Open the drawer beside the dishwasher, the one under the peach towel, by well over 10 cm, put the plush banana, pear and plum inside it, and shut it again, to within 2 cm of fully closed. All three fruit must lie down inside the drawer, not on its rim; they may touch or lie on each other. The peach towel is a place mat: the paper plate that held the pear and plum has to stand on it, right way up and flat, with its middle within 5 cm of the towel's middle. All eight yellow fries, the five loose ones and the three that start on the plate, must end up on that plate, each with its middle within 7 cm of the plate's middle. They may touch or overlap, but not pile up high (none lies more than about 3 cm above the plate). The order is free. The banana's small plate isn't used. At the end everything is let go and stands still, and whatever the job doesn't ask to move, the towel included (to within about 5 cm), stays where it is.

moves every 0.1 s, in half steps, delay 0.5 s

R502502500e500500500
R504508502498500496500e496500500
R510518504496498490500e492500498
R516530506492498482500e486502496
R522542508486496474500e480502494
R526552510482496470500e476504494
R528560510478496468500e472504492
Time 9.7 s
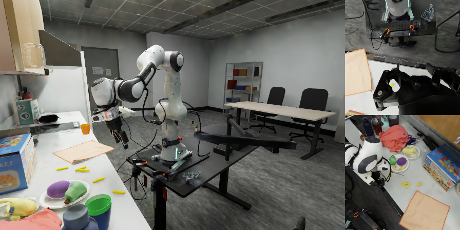C512 R435590466518596523566506425088e491476536

R530566510474498466500e470504490
R532570512470498464500e468506488
R530574514466500466500e466508484
R526576516462504468500e466508484
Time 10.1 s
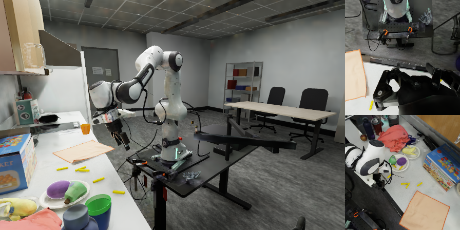C512 R438594467526594520567498425088e489477535

R522576520460506472500e468508482
R516576524460510478500e470510480
R508576528460512484500e472510478
R500576534460516492500e476510474
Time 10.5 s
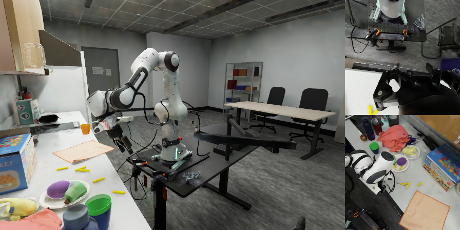C512 R443604470545589508564474428088e484478533

R492574540462518498500e480510472
R483572548464520506500e486510470
R475570556468522514500e490510470
R465566566472522522500e492510470
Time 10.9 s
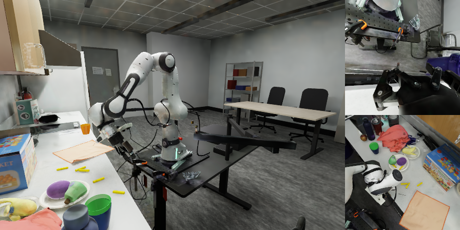C512 R445616473557581489556452433088e479479530

R459562575476522528500e496510470
R455556583482522534500e500508470
R451550591488520538500e504508470
R451542597491520542500e508506472
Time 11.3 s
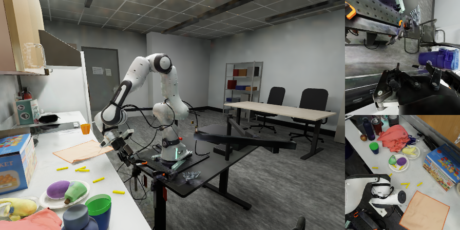C512 R443626480556576468548438438088e476481526

R451534601497518544500e512506472
R451526603501516544500e514506474
R455520601505514542500e514504476
R459514597507512540500e516504478
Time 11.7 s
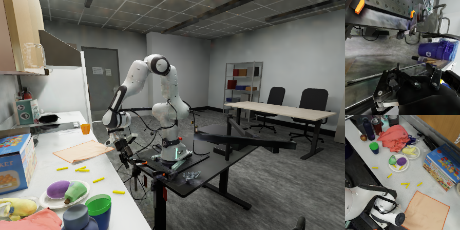C512 R438633490542578454549437439088e475482522

R463508594510510538500e516504480
R467502586510508536500e518502482
R471500576512508532500e518502484
R477498564510506526500e516502488
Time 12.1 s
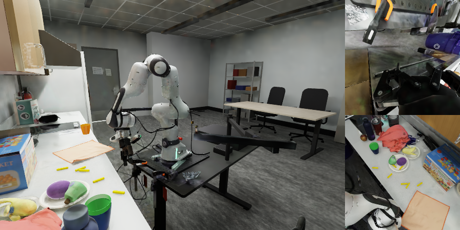C512 R430638504521583448554446435088e476483519

R483498550510504520500e514500490
R488498536508502516500e510500494
R492498522506500510500e508500496
R494498512504500508500
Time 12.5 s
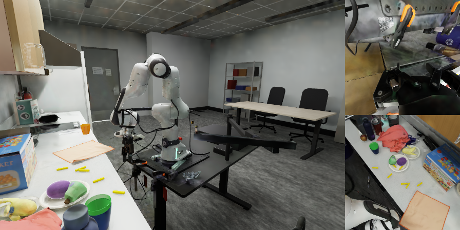C512 R425639517503587450558458430088e478483516

R494498508504500506500
R494500508502500506500
R496500508
R496500506
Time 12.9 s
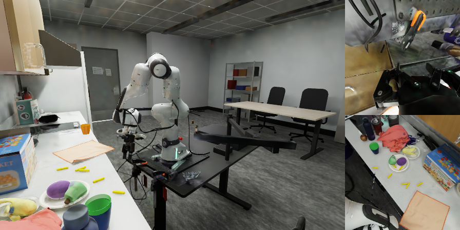C512 R423639524494588453560466428088e480484514

R498500504
hold
hold
hold
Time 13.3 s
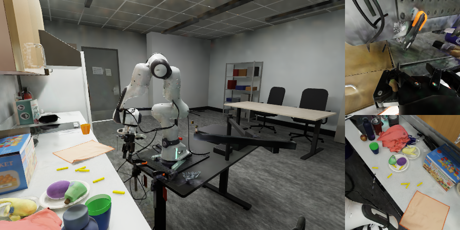C512 R423639525493588454560467427088e480484514

hold
R498500500500504498500e502500500
R496502508502512496500e502504488
R490504522506524494500e504512472
